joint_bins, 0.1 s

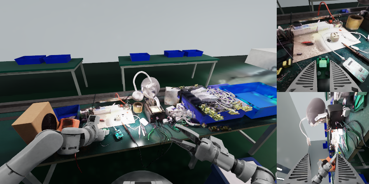R joints -98 -40 11 -92 111 -58 31, 273 -168 136, 61 79 4, -5 9 -100, 83. L joints 83 46 5 -128 -69 50 38, 382 247 23, 71 -7 -71, -10 -99 0, 40. Base. Camera -120 24 614, 86 0 -50, 0 -100 0

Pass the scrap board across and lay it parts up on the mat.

128 128 128 128 128 128 128 179 128 128 128 128 129 128 128 75 128 128 128
